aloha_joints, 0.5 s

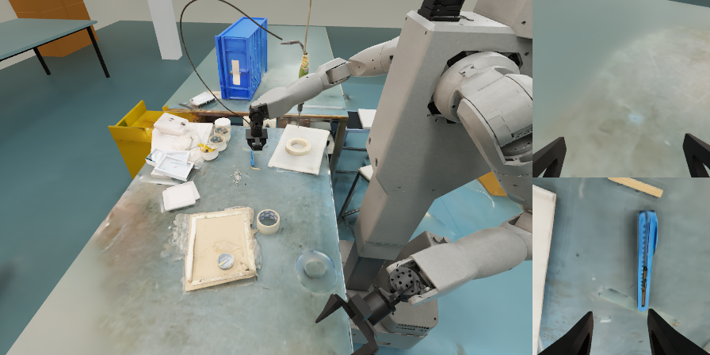R joints -45 -51 66 89 32 -26 80, 573 -314 71, 3 -16 -99, 98 18 0, 43. L joints -44 -1 32 -129 25 21 -10, 284 523 151, 77 52 -38, 56 -83 0, 89. Camera 412 736 819, 8 -74 -67, -99 -11 0
[-0.776, -0.013, 0.556, -2.244, 0.432, 0.362, -0.171, 0.99, -0.790, -0.893, 1.155, 1.556, 0.551, -0.451, 1.400, 0.48]

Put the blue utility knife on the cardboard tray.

[-0.776, -0.013, 0.556, -2.244, 0.432, 0.362, -0.171, 0.99, -0.813, -0.828, 1.170, 1.469, 0.563, -0.429, 1.392, 0.48]
